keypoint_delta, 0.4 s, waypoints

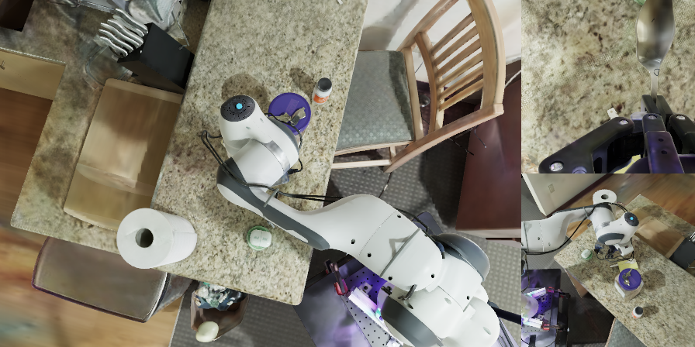R -28 1047 157, 6 96 -27, -97 0 -24, 5. Camera 1166, 0 99 17, 100 0 0

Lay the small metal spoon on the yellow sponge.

R448492516516500518532500506
